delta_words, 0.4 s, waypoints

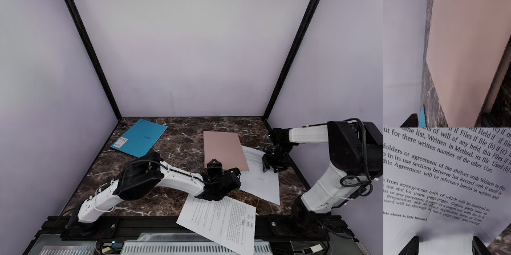R 406 657 415, -2 100 -3, 100 2 -4, 54. L 115 621 420, 12 35 93, 15 92 -37, 61. Camera 675, 0 65 76, 100 1 0

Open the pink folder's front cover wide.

R right 22 up 13 near 37 tipaway 1 cw 20 tipright 1 close 15 L close 1
